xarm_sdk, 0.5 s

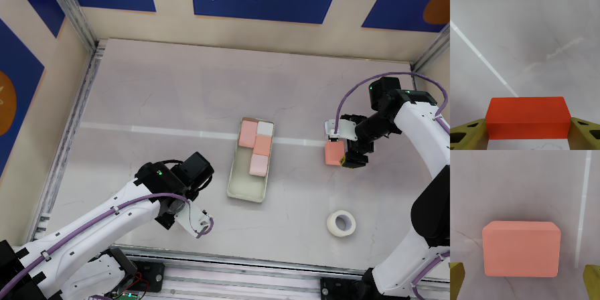R 389 -267 63, 1 23 -97, 100 0 1, 89. L 174 186 86, 8 8 -99, -84 54 -2, 59. Camera 40 59 802, 38 2 -92, 8 -100 1
right.set_servo_cartesian([389.2, -266.7, 63.0, 179.6, -13.2, 90.1])
right.set_gripper_position(810)
left.set_servo_cartesian([173.8, 185.8, 86.3, -178.7, 6.4, -122.6])
left.set_gripper_position(535)

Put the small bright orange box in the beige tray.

right.set_servo_cartesian([386.6, -263.6, 48.8, 180.6, -13.0, 89.4])
right.set_gripper_position(813)
left.set_servo_cartesian([202.4, 135.7, 131.7, -185.4, 6.7, -113.7])
left.set_gripper_position(503)
